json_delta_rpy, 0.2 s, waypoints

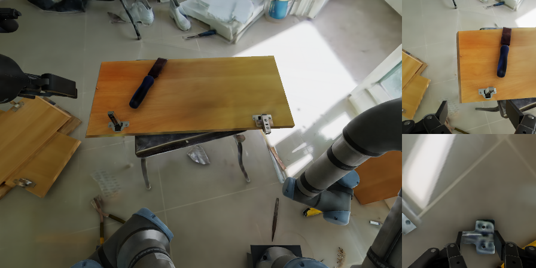R 289 -516 19, -1 0 -100, -46 -89 0, 50. L 376 306 675, 46 -3 -89, -1 -100 3, 87. Camera 104 2 1027, 45 -1 -89, 0 -100 1

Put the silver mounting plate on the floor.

{"right": {"position": {"x": 1.4, "y": -0.4, "z": -6.3}, "rotation": {"roll": -0.1, "pitch": -0.1, "yaw": 0.0}, "grip": 0.12}}
